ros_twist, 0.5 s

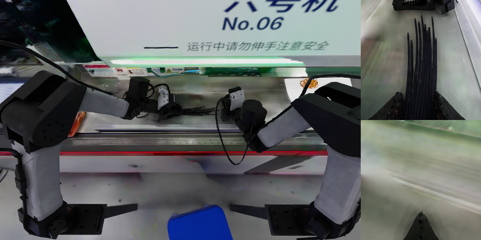R 438 -170 14, 89 31 -33, 35 -94 5, 0. L 386 24 12, 6 -92 -39, -100 -6 -3, 30. Camera 55 12 560, 46 1 -89, 0 -100 -1

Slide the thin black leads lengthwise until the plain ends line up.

right_twist: {linear: {x: 0.002, y: 0.066, z: 0.002}, angular: {x: -0.02, y: -0.01, z: -0.02}}
right_gripper: {position: 0.000}
left_twist: {linear: {x: 0.003, y: -0.001, z: 0.000}, angular: {x: -0.01, y: -0.01, z: -0.04}}
left_gripper: {position: 0.030}
